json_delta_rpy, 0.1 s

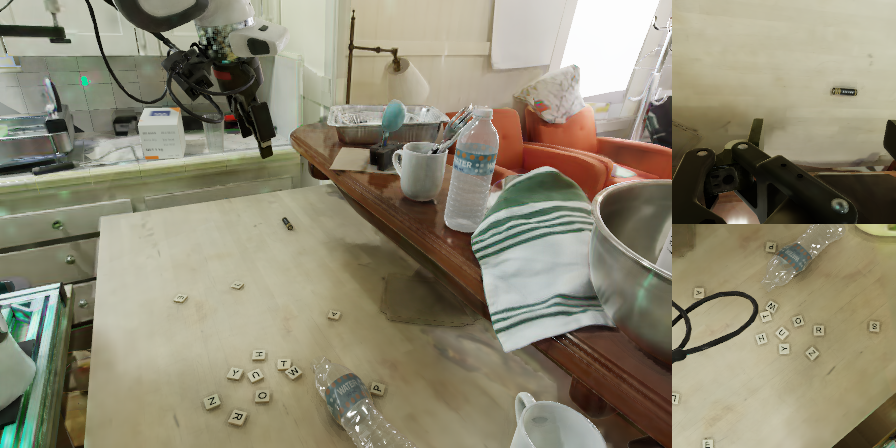R 467 113 259, 22 17 -96, -11 98 15, 88. Camera 280 -588 474, 40 79 -46, 90 -43 3

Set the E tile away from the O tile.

{"arm": {"position": {"x": -9.6, "y": -2.7, "z": -7.0}, "rotation": {"roll": -0.3, "pitch": 0.5, "yaw": 1.9}, "grip": 0.54}}
